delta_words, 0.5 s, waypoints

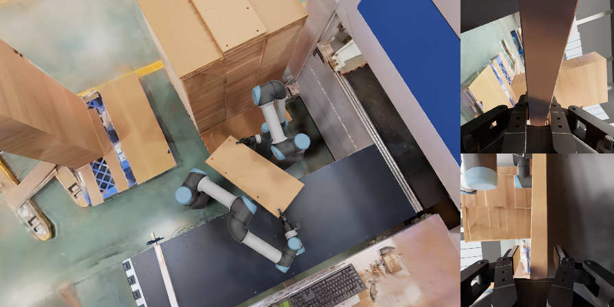R 352 1875 -37, -37 32 87, 14 95 -29, 44. L 66 2097 520, -97 7 -22, -13 -95 29, 18. Camera 1941, 0 98 20, 100 0 0

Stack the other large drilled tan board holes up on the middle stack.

R right 1 away 1 tipaway 0 close 44 L right 1 near 3 tipaway 0 close 18
